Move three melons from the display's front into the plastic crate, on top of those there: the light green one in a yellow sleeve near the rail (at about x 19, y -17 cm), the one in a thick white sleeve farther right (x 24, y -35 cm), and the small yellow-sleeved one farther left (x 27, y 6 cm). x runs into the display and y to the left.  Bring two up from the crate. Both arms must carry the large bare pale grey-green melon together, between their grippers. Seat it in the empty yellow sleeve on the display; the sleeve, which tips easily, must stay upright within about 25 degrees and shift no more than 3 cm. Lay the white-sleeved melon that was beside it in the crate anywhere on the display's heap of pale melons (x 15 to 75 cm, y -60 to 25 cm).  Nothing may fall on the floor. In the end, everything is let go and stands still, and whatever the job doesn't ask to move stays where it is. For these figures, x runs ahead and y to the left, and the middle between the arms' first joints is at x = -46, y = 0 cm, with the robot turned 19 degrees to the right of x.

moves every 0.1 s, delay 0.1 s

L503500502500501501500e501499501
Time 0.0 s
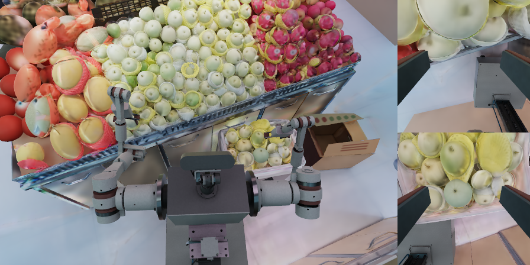C562 R604812404498597525600501502079e628808345 L400793415498600502600502507078e401787371

L512504505499505502500e507500501
L522504512500509504500e513498504
L533503518501512507500e518496506
L541502522501516510500e522493508
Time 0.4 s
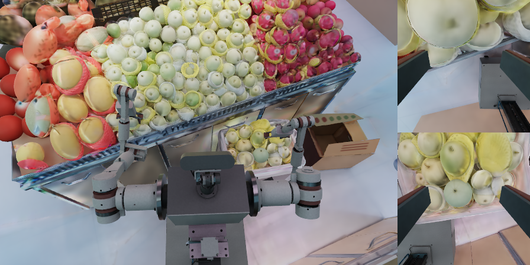C562 R604812404498597525600501502079e628808345 L406793421491600503600509496078e405786373

L548501525502519512500e526491509
L554500526503521514500e529490509
L560497527505523515500e532488509
L563494526507525517500e534487508
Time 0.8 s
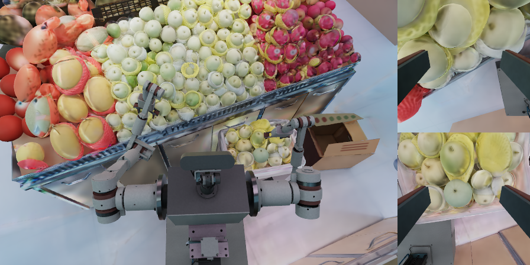C562 R604812404498597525600501502079e628808345 L427792435472595514589531467078e416780377

L564490524508525519500e535485507
L565486521509524520500e536484506
L565483518510523520500e534484504
L563481514511522520500e532485502
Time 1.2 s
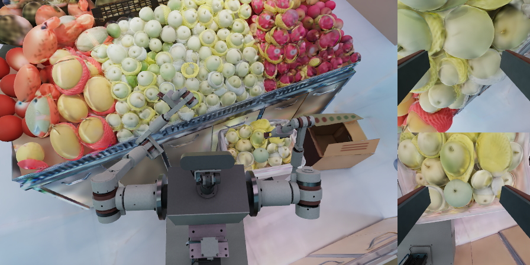C562 R604812404498597525600501502079e628808345 L453785447454580539559560446078e429774381

L559480511511520518500e529486500
L552481507510517516500e525488499
L544483503509514513500e521490498
L534488500507510509500e515494498
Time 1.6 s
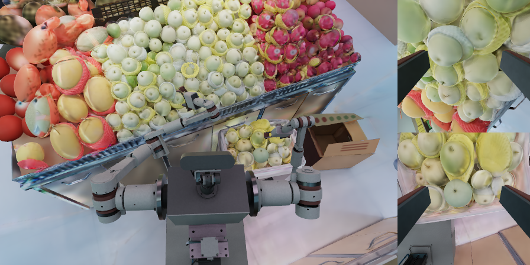C562 R604812404498597525600501502079e628808345 L474775452449559563526580445078e439768382

L521495499504506506500e510497498
L510500498501503502500e504500498
L504503497
L503504497
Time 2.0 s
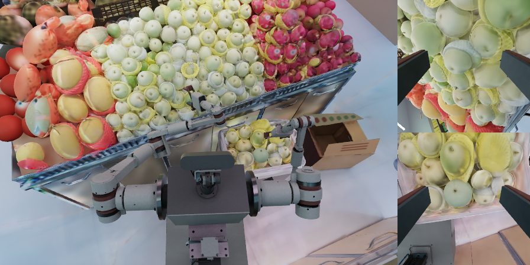C562 R604812404498597525600501502079e627807345 L479773453450554567518583447078e442766382

L503504498
L503504498
L503504497
L502502498
L501501499
R499500502e499500501
R495499506500497500500e497499504
R490498512501492501500e494498508
R486497519502489501500e491498511
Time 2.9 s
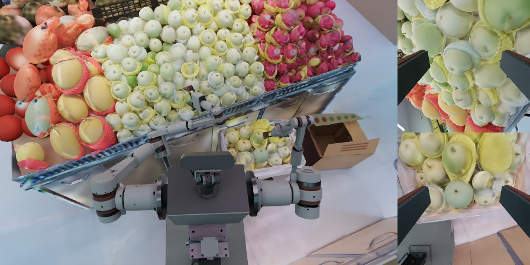C562 R602812406497597525600502507079e626807347 L479773453450554568518583447078e442766382

R481496524502487501500e488496516
R476495529502484501500e485494519
R472493533503482501500e483493522
R468491537504480501500e481491524
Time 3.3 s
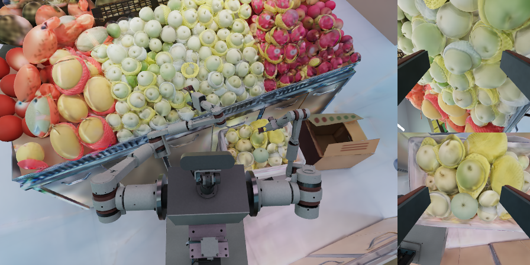C562 R592810418488596527595503532079e620805354 L479773453450554568518583447078e442766382

R464489538504477501500e479489526
R460488540505475500500e477487527
R456486540507475499500e476485527
R453484539507474499500e475483527
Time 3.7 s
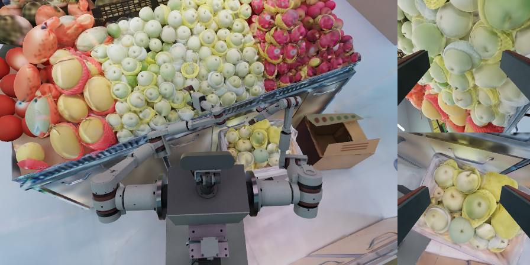C562 R574805435478593529576498565079e610799365 L479773453450554568518583447078e442766382

R451482539508473498500e474480527
R449481538509473498500e473479526
R448481535509473497500e473477525
R447479532510473496500e473475524
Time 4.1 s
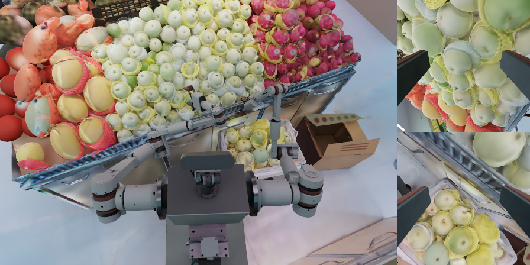C562 R552797451468590529542486590079e598791375 L479773453450554568518583447078e442766382

R448479529510473495500e474475522
R449480526510474494500e474474520
R450480523510476494500e475474518
R453481520510477495500e477475515
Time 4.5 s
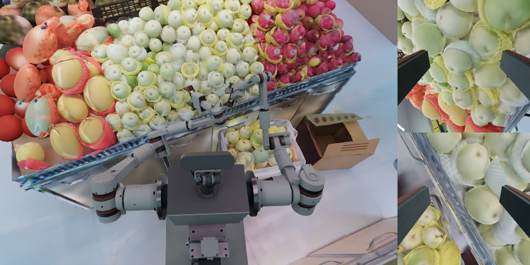C562 R530789462463588530503469595079e587780383 L479773453450554568518583447078e442766382

R456483517510478494500e479476513
R460485514509480494500e480477511
R465486511508483494500e482479509
R469488509507485495500e484482507
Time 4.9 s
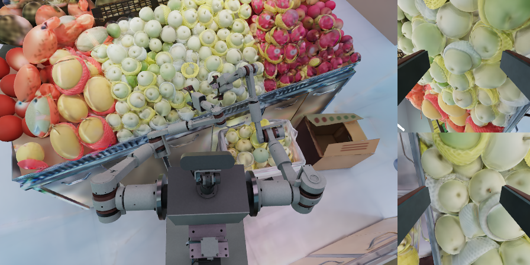C562 R512783468460587530471457585079e579771388 L479773453450554568518583447078e442766382

R473490507506487496500e486485505
R480492505505490496500e490488504
R486494503504493497500e493491503
R492497502502496499500e496495501
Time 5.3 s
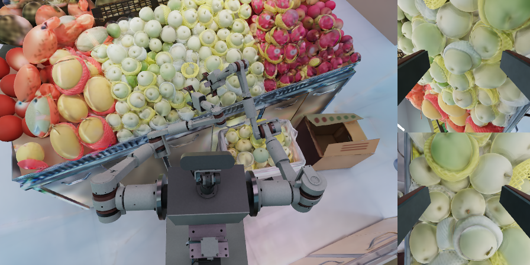C562 R503779470460586531456452576079e574765390 L479773453450554568518583447078e442766382

R497499501e498498500
hold
hold
hold
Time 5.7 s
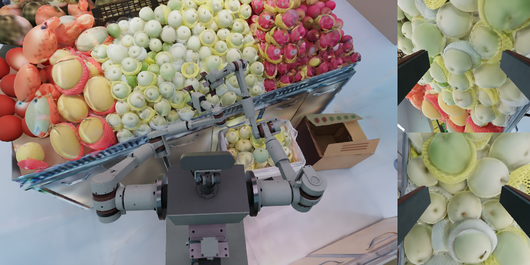C562 R502779470460586531454452575079e573765390 L479773453450554568518583447078e442766382

hold
R500506500500500500474 L500506500500500500460
R499512501500500500474 L500512500500500500460
R499514501500500500481 L500515500500500500466
R499514501 L500515500500500500486e505518487
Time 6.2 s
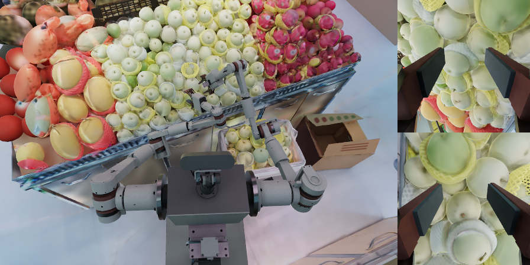C562 R501781471459586532455451574051e573766389 L481776453451554568518583447035e443769381

R499514501 L500514500e507519485
R499513501 L499517499
R500509501 L500510499
R499509501 L499510500
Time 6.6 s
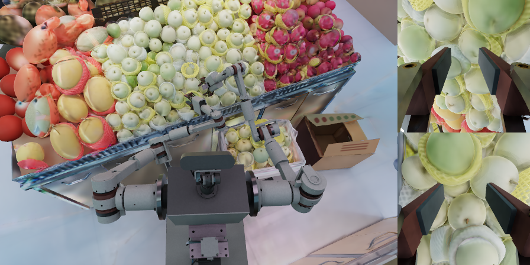C562 R501786472459586532455451574051e573769388 L480782453450554568518583447034e443775376

R499513501e494506495 L500513501e505514488
R499514500e494507494 L500514500e506516486
R498514500 L500517498
R499514501 L500515499
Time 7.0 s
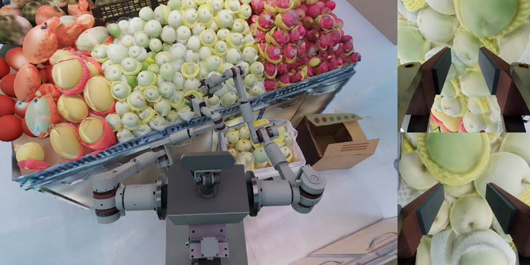C562 R501792472459586532454451574051e572772386 L479787453450554568518583447034e444779373

R499514501 L499514500
R499509500 L500510500e505510490
R499509501 L498509502e505510489
R498512503 L495514503
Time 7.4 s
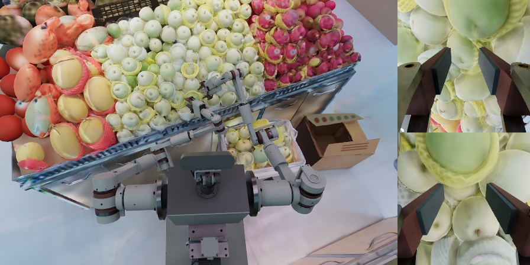C562 R500796473459585532455451574051e572774385 L479792454450554568518583448034e444783370

R497514502 L496513504
R497514502 L496512504
R498509501 L498508503e503506493
R498508501 L497507503e504507492
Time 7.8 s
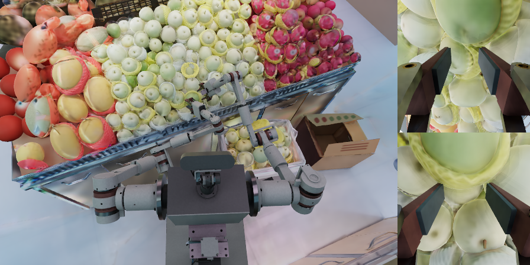C562 R499802474459586532455451575051e572775384 L478796455450553568518583448034e444785369

R498510502 L496509504
R497509501 L497507504
R497506501 L498505503
R497504500 L500504503
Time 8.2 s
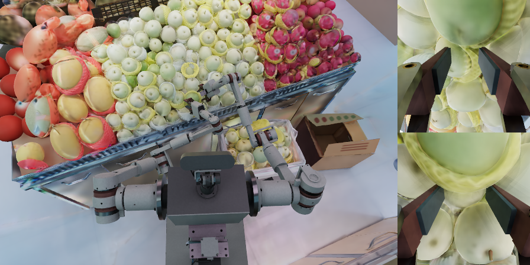C562 R498805475459586532455451574051e571776383 L478799457451554568518583447034e444787367

R496502499 L501503504
R495500497 L503502503e508501495
R495499496 L504501502e509500495
R494499496 L504502501
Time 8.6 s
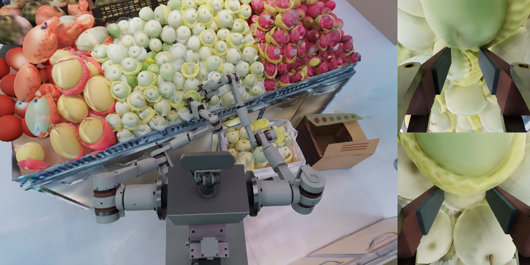C562 R498805475460586533454451574051e571776383 L477800458450554568518583447034e445787366

R493499496 L505500501
R493498496 L504500501
R493498496 L504500501
R495497496 L504499500
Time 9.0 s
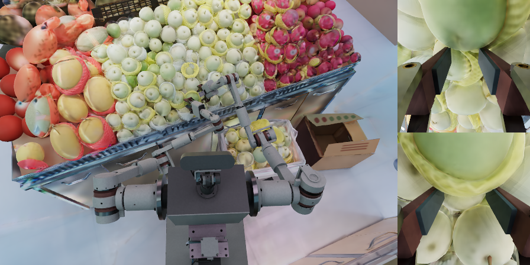C562 R497805475462586534453451573052e570776382 L477800458448553567517583447034e446786366

R496496496 L504497500
R497492496 L504493499
R498488496 L505489498
R500485496 L506486497
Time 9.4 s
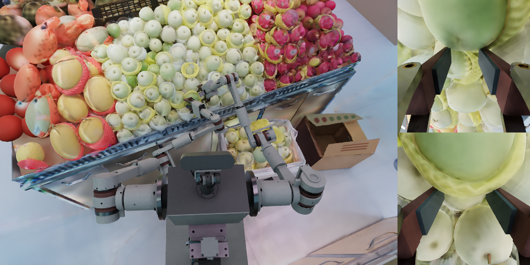C562 R497804473462586533453451574052e570775383 L477799457448554566517583447034e448785367

R501483495 L507483497
R501478494 L508480497
R501476494 L508478496
R499486497 L506486498
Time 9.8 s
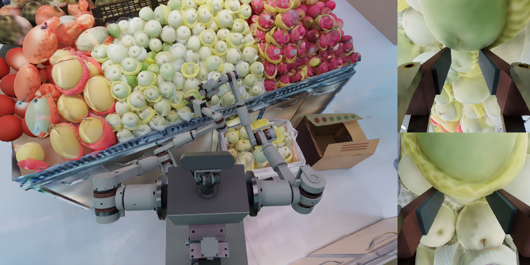C562 R499796470463587532452453574052e570774384 L479791455448554566517582446034e449783368

R497495499 L503496501
R497498499 L503500501
R497499499 L503500501
R497498499 L503500500
R497498499 L503499500
R497499498 L503500501
R497499498 L503500501
R497498499 L503499501
R497498499 L503500501
R496499499 L502500500
R496499498 L503500500
R497498498 L503500501
R497498499 L503499501
R501498495 L508499497
R506497491 L512499493
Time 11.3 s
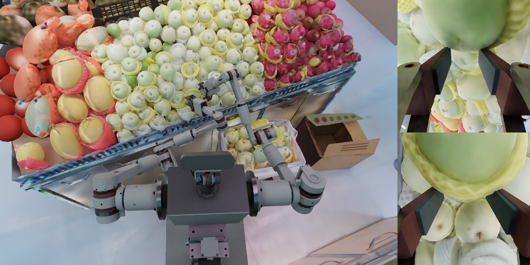C562 R500795470463587532452452574052e571774384 L481790454448554566518582446034e449780370

R507497490499501501500 L513497493
R507497490498502500500 L513497493499501498500
R507497491497502499500 L512498493498502496500
R507497491497502499500 L512498494499502496500
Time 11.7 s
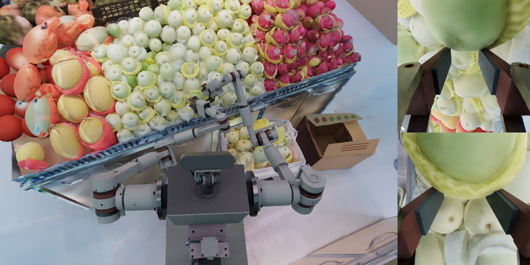C562 R505795466464588530452455575052e573775384 L485789451450557565519581444034e449776373

R508497491497502499500 L513499493498502496500
R507497491497502499500 L513498493498502496500
R504497493498502500500 L510498495499502497500
R505498493497503500500 L510499495499502497500
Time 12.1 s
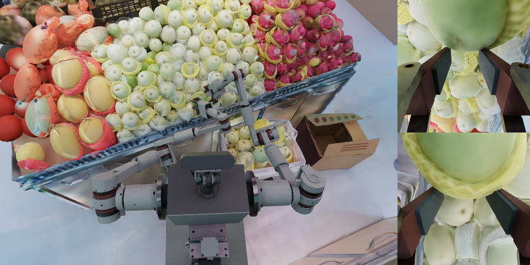C562 R509794463467590528451459577052e574775384 L489789448453561564521578441034e450774374

R507499491496503499500 L512501494498502495500
R507499491496503498500 L512500494498502495500
R507499491496503498500 L512500493498502495500
R508498491496503498500 L512500493497503494500
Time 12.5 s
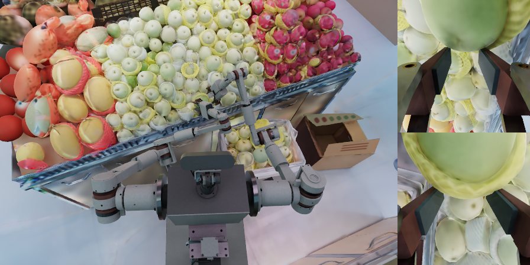C562 R514794459472593523452465581052e574774385 L493790446459566563523575437034e450773375

R508499490496503498500 L512501493497503494500
R503499494497502500500 L509500496499501496500
R504500494497502499500 L509502496498501496500
R507502491496503498500 L511504494497502495500
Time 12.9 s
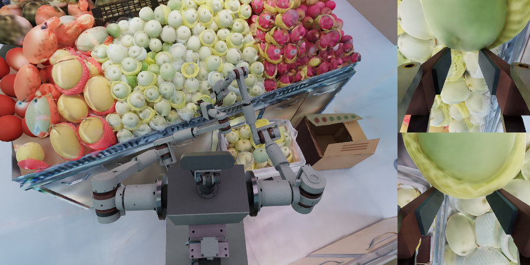C562 R517794456476595519452471583052e575773386 L496791443465571561525570434034e449774375

R507502491495503498500 L512504493497503494500
R507502492495503497500 L512504493497503493500
R508502492496503497500 L512504493497502493500
R505502494497503499500 L510503495498502495500
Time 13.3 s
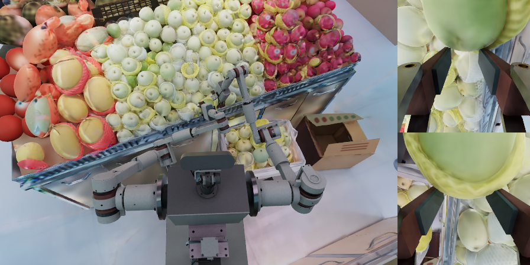C562 R522796452482597514453480586052e575772387 L500793440473576559528565429034e449775374

R504503494496503498500e494500499 L510504496497502495500
R506504492495503497500e494499499 L511506494496502494500
R505504491495503498500 L511507493496502494500
R507505491495503497500 L511507493496503493500
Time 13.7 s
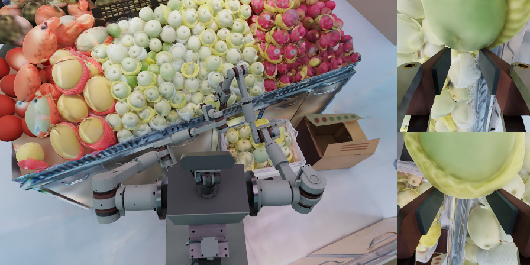C562 R526798449487599508454487588052e574771387 L503795438480581555530559425034e449777373

R507505492496503497500 L511506494497503493500
R506505492496503497500 L511507494497502494500
R506506491495504497500 L511508494496502493500
R506506492495504497500 L511508494496502493500
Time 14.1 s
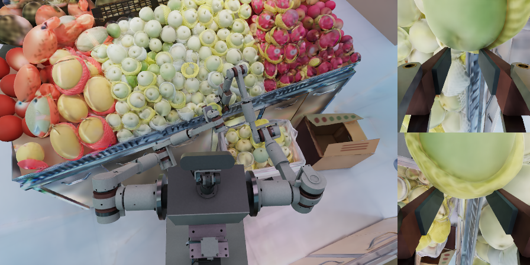C562 R530800446493600501456496590053e574771387 L507799436489585551531552420034e448780371

R507507492495504496500 L511508493496502493500e493503501
R506506493495504497500 L511507494496502493500e492502503
R505506493496503497500 L510507495497502494500
R506507492496503497500 L511508494496502494500
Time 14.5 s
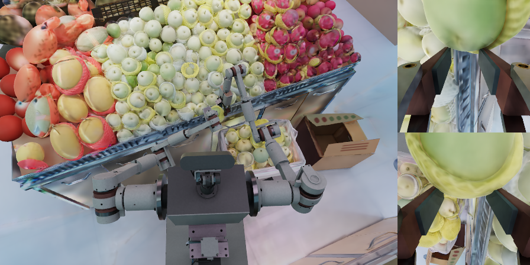C562 R534802443500600495459505591053e574770388 L511803433499588547533545417034e445782370

R507507492495504497500 L511508493496503494500
R507507493495504497500 L511508494496503493500
R506508493496504497500e495502497 L511509494496502493500e490504502
R502505495498503498500e494502497 L507505496498501496500e490499506
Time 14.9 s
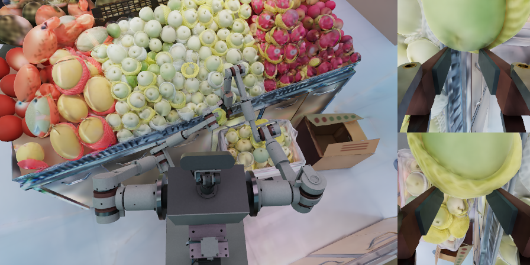C562 R538805440505599488463513592053e574770388 L515807431509591541534536413034e444785369

R501505495498502499500 L506504497499502497500
R505507494497503497500 L510507494497502495500
R506508492496504497500 L511509493496502495500
R506508492496504497500 L511508494497502495500
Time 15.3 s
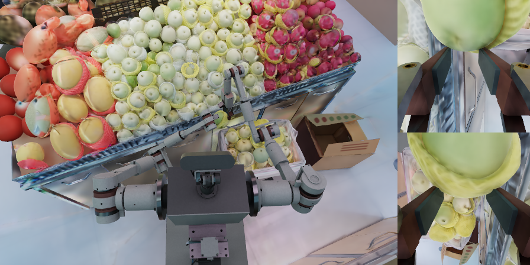C562 R540807438508598484465518592053e574771387 L517811429514592537533531411034e440786369

R506509493496503497500 L511508494497502494500e491504501
R506509493496503497500 L510509493497502494500e489503502
R503505496498503499500 L506504497498501497500
R503505496499502499500 L507504496499500497500
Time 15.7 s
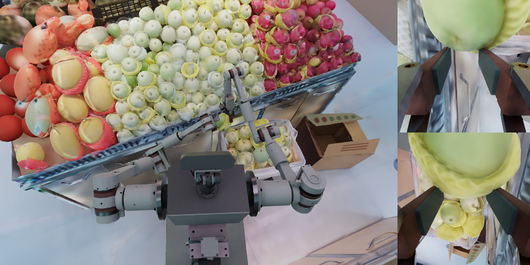C562 R543810435512597478468524592053e575772387 L520815427521592533532526409034e438788368

R505508494499502498500 L510506494499501496500
R506510493498503498500 L511508493498501496500
R506510493498503498500 L511508494498501497500
R506509493498502498500 L510508493498501497500e497502500
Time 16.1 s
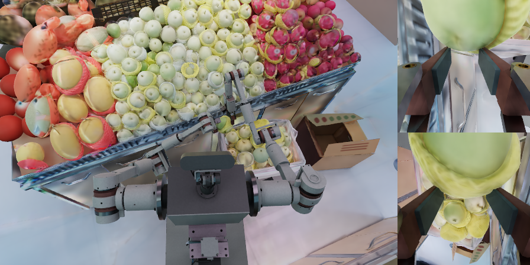C562 R546814433514596476471527592053e576774386 L523819425524592531531523408034e437790366

R506509493498502499500 L510508493498501496500e495503499
R506510493498503499500 L510508494498501496500
R505508494498503498500e497506495 L509506495498501497500
R504508495e498508494 L509506495
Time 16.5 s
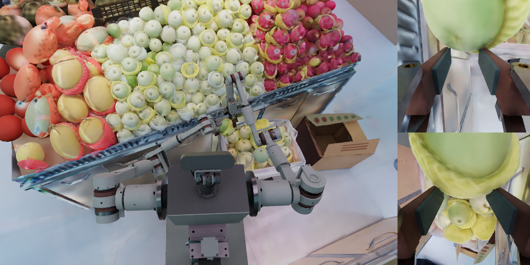C562 R550817430516595473473531591053e577777384 L527823423529592528531519407034e436792365

R504510494 L510507494
R506511493 L511508493
R506511493 L510508493
R506510493 L510507493
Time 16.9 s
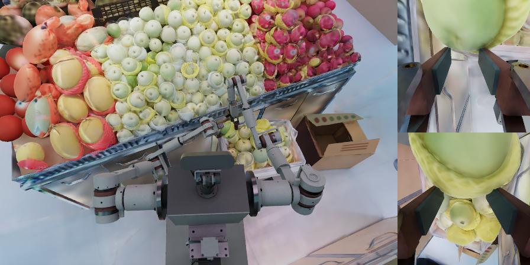C562 R553822427516595472473531591053e579781382 L530827420529592528530518407034e438793363

R505510493 L511507493
R506511494 L511508493
R505510495 L509507494
R504510495 L509507494
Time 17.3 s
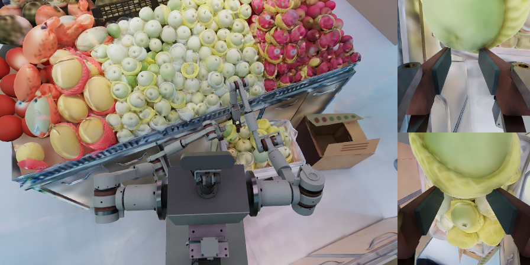C562 R556826425516595472473532591053e581785379 L533831418529592528531518407034e439795360

R504511494 L509508494
R505512494 L510508494e507506489
R505512495 L510509494e508507488
R505512494 L510509494
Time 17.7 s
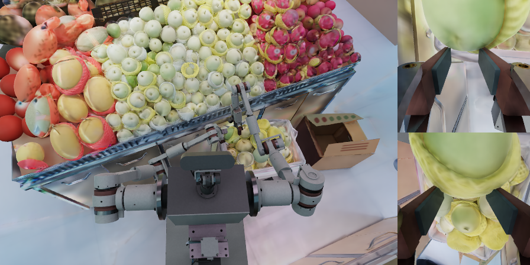C562 R558830423516595472473532591053e584789376 L535836416529592528531519407034e441797358

R505511494 L510508494
R504511495 L510508494
R503510495 L509507495
R503511496 L508508496e506506489
